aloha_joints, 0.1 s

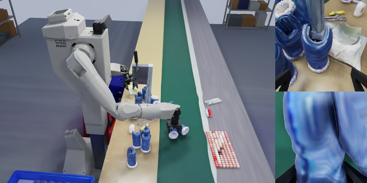R joints -44 -22 62 56 34 -19 72, 651 -130 51, -1 -1 -100, 99 17 -1, 66. L joints -39 13 25 -111 -3 -1 69, 281 311 142, 49 -71 -50, -82 -57 0, 89. Camera 513 -1538 1381, -8 82 -56, 99 10 0
[-0.688, 0.232, 0.434, -1.943, -0.047, -0.025, 1.213, 0.99, -0.763, -0.377, 1.078, 0.981, 0.594, -0.339, 1.263, 0.74]

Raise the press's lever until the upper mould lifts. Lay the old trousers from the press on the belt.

[-0.685, 0.221, 0.433, -1.948, -0.061, -0.025, 1.223, 1.00, -0.775, -0.364, 1.084, 0.955, 0.601, -0.331, 1.252, 0.29]
